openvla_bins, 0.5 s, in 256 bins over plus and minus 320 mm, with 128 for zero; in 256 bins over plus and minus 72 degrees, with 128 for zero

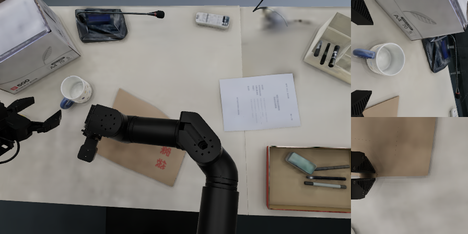R -283 33 968, -14 8 99, -94 -34 -11, 9. L -446 -47 868, 33 -53 78, 91 40 -11, 108. Camera 977, -6 -15 -99

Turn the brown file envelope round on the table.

128 167 123 124 130 68 0 128 128 128 128 128 128 255
